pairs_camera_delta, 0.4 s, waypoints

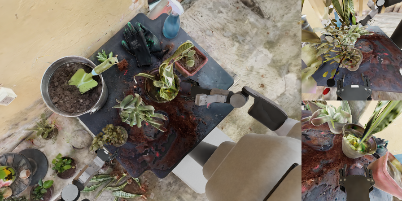R 168 -57 911, -79 -20 58, 6 -96 -26, 70. L -196 221 889, 45 -54 71, 75 66 3, 70. Camera 944, 0 -12 -99

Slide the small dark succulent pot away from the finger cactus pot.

R: position x=+0 y=+0 z=+0 | L: position x=+18 y=-22 z=+7 rotation rx=+0.5 ry=+0.9 rz=+0.8
